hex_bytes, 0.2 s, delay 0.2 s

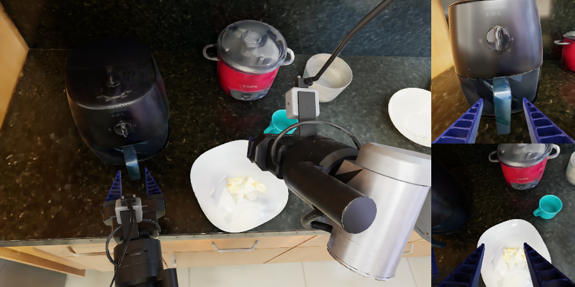R 133 476 272, -19 68 71, 98 15 12, 55. L -134 615 252, -20 2 98, 98 6 20, 55. Camera 741, 7 88 48, 100 -8 0

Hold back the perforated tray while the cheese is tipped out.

8008008008008008007BB8337FD7E27DF801806742
